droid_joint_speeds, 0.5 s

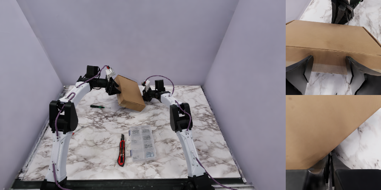R joints 12 159 133 -10 -44 -28, 625 -69 19, 42 80 -43, 89 -46 0, 0. L joints -8 143 131 -25 59 30, 581 94 160, 28 -90 -34, -95 -32 5, 60. Camera -126 -44 816, 70 -3 -71, -2 -100 2

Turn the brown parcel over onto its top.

[-0.08, 0.02, 0.07, -0.11, -0.07, -0.07, 1.00, -0.18, 0.08, 0.17, 0.28, -0.24, -0.40, 0.25]
